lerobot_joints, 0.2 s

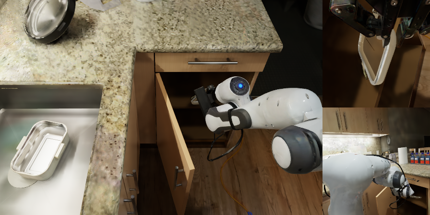R joints 11 100 1 -43 -9 175 90, 789 169 -318, 52 11 -85, -79 -32 -52, 17. Camera 2 424 624, 63 -2 -78, -3 -100 0
{"j1.pos": 11.1, "j2.pos": 100.1, "j3.pos": 1.1, "j4.pos": -43.0, "j5.pos": -8.6, "j6.pos": 174.9, "j7.pos": 90.1, "grip.pos": 19}

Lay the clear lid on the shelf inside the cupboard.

{"j1.pos": 11.2, "j2.pos": 100.2, "j3.pos": 1.2, "j4.pos": -43.7, "j5.pos": -8.7, "j6.pos": 174.9, "j7.pos": 90.2, "grip.pos": 0}
